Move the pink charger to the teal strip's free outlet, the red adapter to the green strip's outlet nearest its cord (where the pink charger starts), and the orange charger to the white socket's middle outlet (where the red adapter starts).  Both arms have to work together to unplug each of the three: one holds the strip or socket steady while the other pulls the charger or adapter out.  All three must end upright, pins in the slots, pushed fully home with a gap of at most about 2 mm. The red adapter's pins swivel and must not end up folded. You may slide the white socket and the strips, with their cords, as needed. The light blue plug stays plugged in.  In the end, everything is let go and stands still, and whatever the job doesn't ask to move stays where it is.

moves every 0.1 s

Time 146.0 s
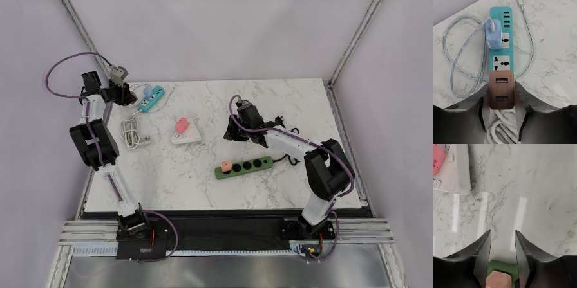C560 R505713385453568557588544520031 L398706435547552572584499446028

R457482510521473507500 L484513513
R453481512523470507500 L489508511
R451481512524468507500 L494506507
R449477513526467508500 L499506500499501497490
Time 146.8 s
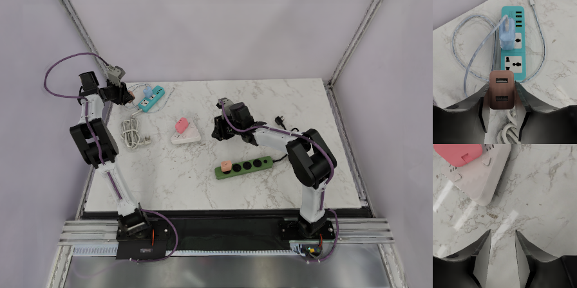C560 R490717391431555548570532564031 L395707439546551573584500446028

R449467511528466510500 L501505499
R457468507524472509500 L500503499
R460467505522474509500
R463467503521476509500
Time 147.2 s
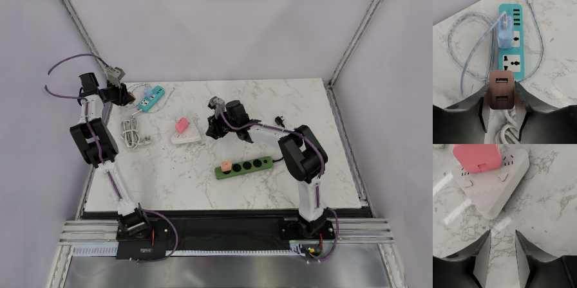C560 R483717394423549541557523579031 L395709438548551572584497446028

R463467504520477510500
R466470502519478510500
R470471499516481509500
R471470499515482509500
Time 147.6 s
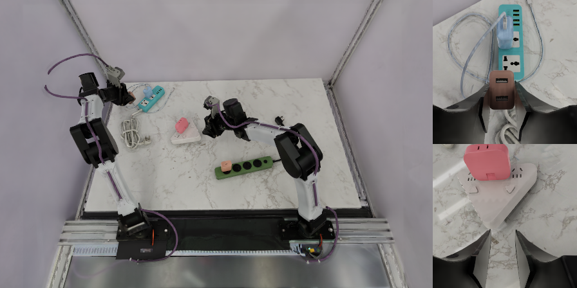C560 R479717396419545536548518586031 L395708438548550572584497446028

R471469500516482509500
R470469500516482509500
R472472499515482509500
R475474497513484509500
